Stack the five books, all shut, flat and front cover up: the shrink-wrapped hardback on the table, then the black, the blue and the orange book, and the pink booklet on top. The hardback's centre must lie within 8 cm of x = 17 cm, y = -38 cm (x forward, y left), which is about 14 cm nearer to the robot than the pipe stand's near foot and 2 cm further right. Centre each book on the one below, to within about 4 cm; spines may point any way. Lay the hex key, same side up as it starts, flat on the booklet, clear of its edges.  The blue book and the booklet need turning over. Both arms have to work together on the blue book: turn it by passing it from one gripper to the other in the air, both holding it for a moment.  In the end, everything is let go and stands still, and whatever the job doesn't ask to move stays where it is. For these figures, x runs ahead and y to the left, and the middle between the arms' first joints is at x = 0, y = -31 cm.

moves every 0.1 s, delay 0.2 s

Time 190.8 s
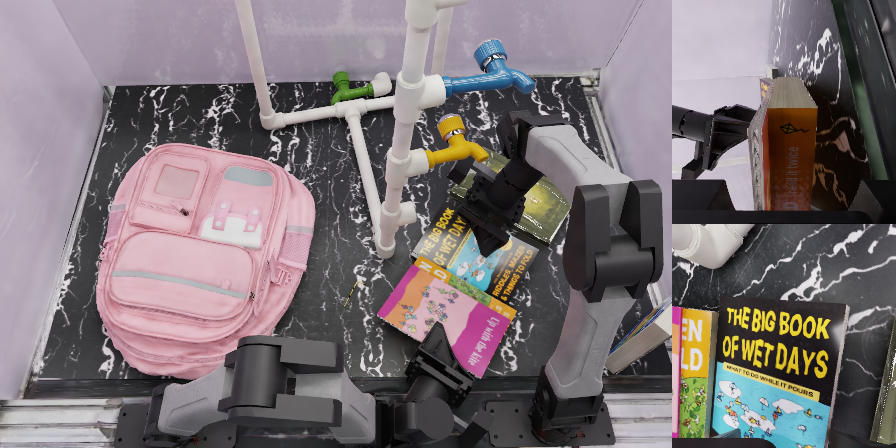C560 R567729373464593495547523585075 L540728332557520580485598486030

R499484488490502505500 L521502528
R501488487488502505500 L521502526498502499490
R501491486487501505500 L521503525498502498490
R501491485487501505500 L521503525498502498490
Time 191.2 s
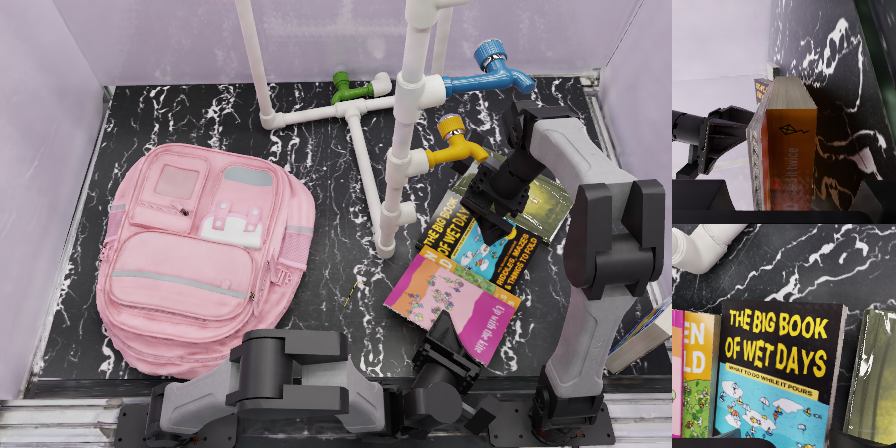C560 R569726379465594500548517586075 L544728338555521581483598486030

R499492481486501505500 L518504521498502497490
R497493475484501506500 L515504517498502496490
R497499477483501506500 L511504512498502496490
R499504481483501507500 L509504509498502496490
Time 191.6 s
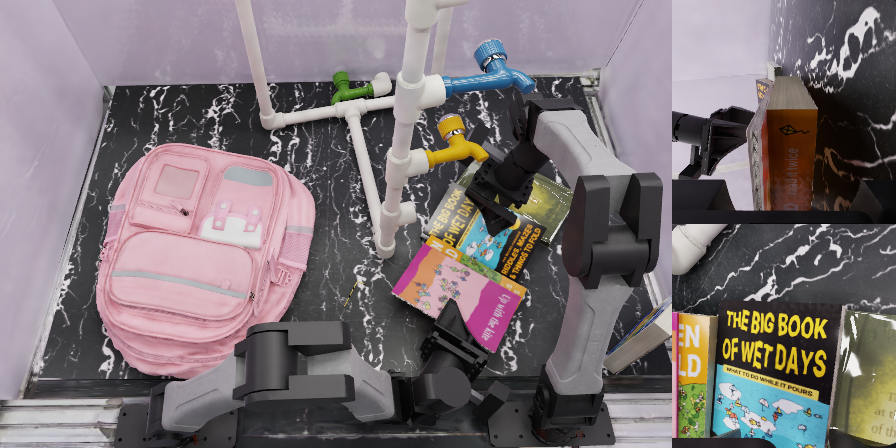C560 R572727384465594501547517586075 L546727342555521581482598487030

R504507489488501505500 L507504506498502496490
R507505497494501503500 L505504504498502495490
R506499496496501502500 L504504503497501495490
R511496502499501499500 L503505502497501495490
